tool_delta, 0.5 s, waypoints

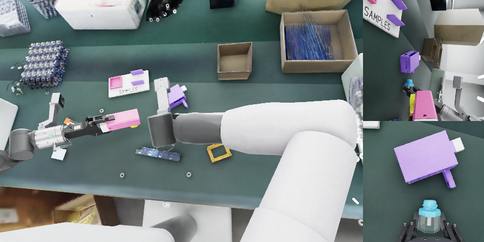R -148 711 257, -4 93 37, 99 0 11, 35. L -342 597 229, 90 31 30, 27 -95 18, 40. Camera 737, -17 92 34, 98 18 0

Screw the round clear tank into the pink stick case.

R560521469511489505487 L498500506500501499488
